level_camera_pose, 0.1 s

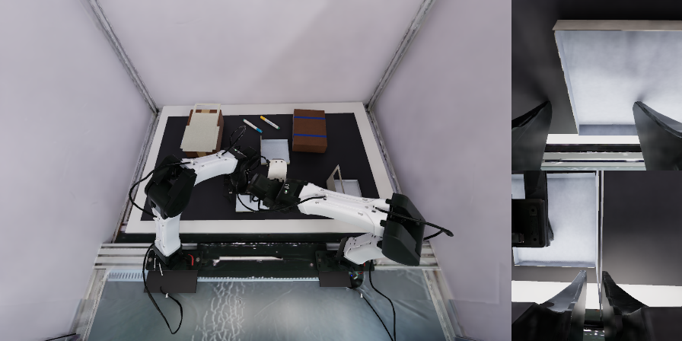R 34 730 306, -6 78 62, 100 7 1, 13. L -88 838 342, -1 100 -3, 100 1 -1, 75. Camera 855, -2 87 49, 100 3 0
R508683326494578562600507501013 L478709336499600497600501499075

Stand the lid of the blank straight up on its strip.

R504679329493575566600509499013 L473715335490599497599510499076
